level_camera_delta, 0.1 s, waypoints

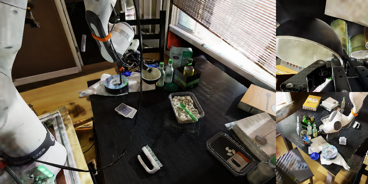R 54 493 770, 67 74 7, -22 10 97, 9. Camera 631, -2 65 76, 100 2 0

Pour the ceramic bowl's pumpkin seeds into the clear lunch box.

R554482463517532517491
